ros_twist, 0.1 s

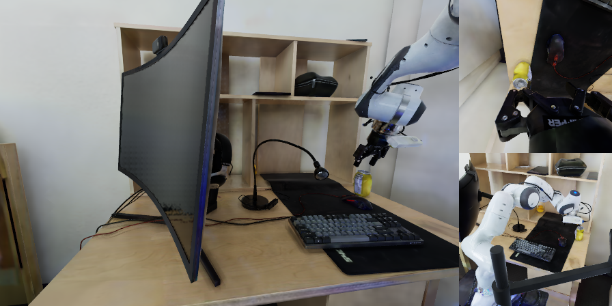R 709 -302 170, 36 5 -93, -11 99 1, 88. Camera 21 417 362, 97 -16 -17, -16 -99 1

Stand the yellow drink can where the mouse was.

twist: {linear: {x: 0.046, y: -0.052, z: -0.004}, angular: {x: -0.03, y: -0.04, z: -0.15}}
gripper: {position: 0.088}
